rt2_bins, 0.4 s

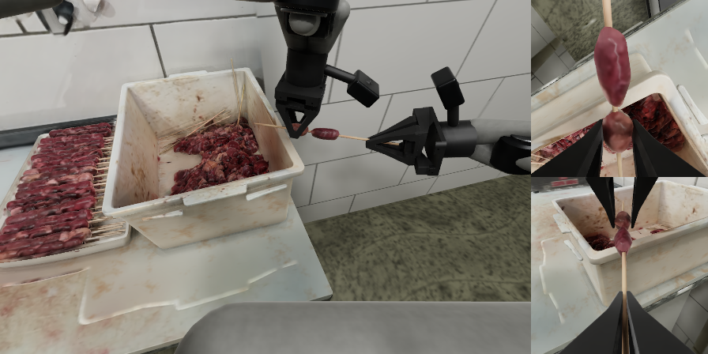R 412 -119 209, 22 95 -23, 97 -22 0, 3. L 441 9 218, 0 5 -100, -96 28 1, 23. Base. Camera 62 60 487, 70 1 -72, 0 -100 -1

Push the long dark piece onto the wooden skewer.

0 128 128 128 128 128 128 255 128 127 129 128 128 128 154 128 128 128
